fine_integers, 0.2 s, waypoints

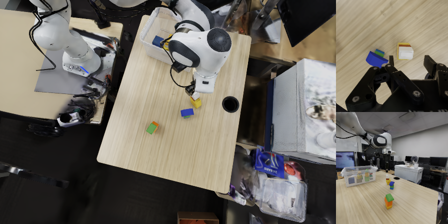R 628 -174 154, -1 -3 -100, 69 72 -3, 60. Camera 531 -458 876, -3 22 -98, 99 12 0
62767,-17420,15430,-11757,-29104,465,6015

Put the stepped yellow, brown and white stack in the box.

63837,-18197,14439,-12114,-28983,146,5990
